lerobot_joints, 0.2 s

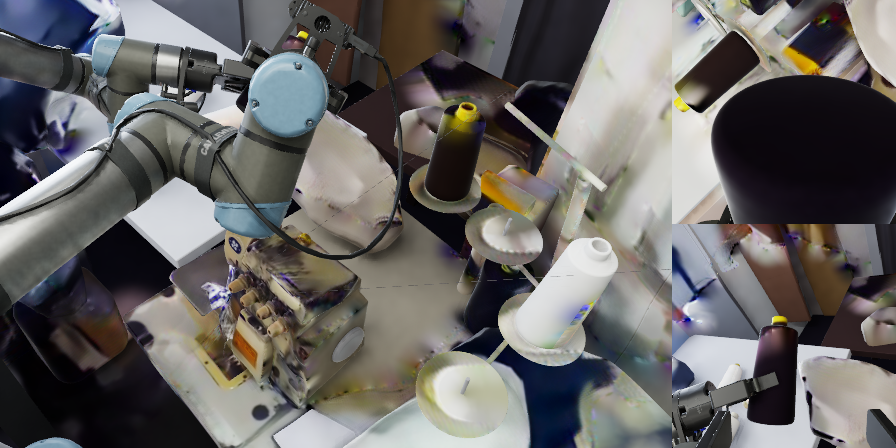R joints -79 -79 -102 -33 118 9, 558 -197 535, 64 60 -48, 46 -80 -39, 87. L joints -91 -111 -108 25 48 141, 666 -26 377, 69 -69 -20, 37 58 -73, 75. Camera 49 -720 1014, 51 43 -74, 69 -73 5
{"right_j1.pos": -78.5, "right_j2.pos": -79.5, "right_j3.pos": -101.8, "right_j4.pos": -32.6, "right_j5.pos": 118.2, "right_j6.pos": 8.9, "right_grip.pos": 99, "left_j1.pos": -91.2, "left_j2.pos": -110.8, "left_j3.pos": -107.7, "left_j4.pos": 24.8, "left_j5.pos": 47.6, "left_j6.pos": 141.5, "left_grip.pos": 86}

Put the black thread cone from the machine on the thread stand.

{"right_j1.pos": -78.5, "right_j2.pos": -79.5, "right_j3.pos": -101.8, "right_j4.pos": -32.7, "right_j5.pos": 118.2, "right_j6.pos": 8.9, "right_grip.pos": 99, "left_j1.pos": -95.7, "left_j2.pos": -111.8, "left_j3.pos": -106.8, "left_j4.pos": 32.4, "left_j5.pos": 50.9, "left_j6.pos": 158.7, "left_grip.pos": 40}
